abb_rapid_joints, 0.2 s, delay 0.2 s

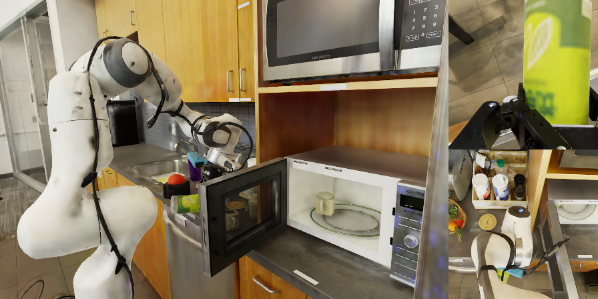R joints 74 14 -65 -124 31 109 24, 448 162 109, -31 24 -92, 54 84 4, 61. Camera -231 -559 504, 74 65 -19, 65 -76 -4
MoveAbsJ [73.8,13.9,-64.8,-123.9,30.6,109.3,24.3], vmax, fine, tool0;
g_MoveTo 61.1;

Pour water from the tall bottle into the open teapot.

MoveAbsJ [69.9,18.1,-63.0,-119.7,32.7,102.2,22.9], vmax, fine, tool0;
g_MoveTo 21.4;
